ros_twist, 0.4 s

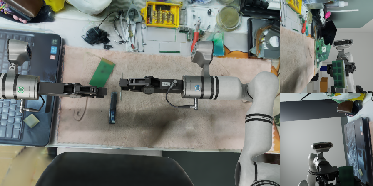R 265 -21 183, 0 99 -12, -9 -12 -99, 31. L 240 42 193, 0 -99 -12, 0 -12 99, 45. Camera 156 11 862, 13 -10 -99, 4 -99 10

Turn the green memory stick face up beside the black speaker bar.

right_twist: {linear: {x: 0.001, y: 0.014, z: 0.027}, angular: {x: 0.13, y: -0.12, z: 0.00}}
right_gripper: {position: 0.025}
left_twist: {linear: {x: 0.000, y: -0.005, z: 0.015}, angular: {x: -0.14, y: 0.00, z: 0.01}}
left_gripper: {position: 0.046}
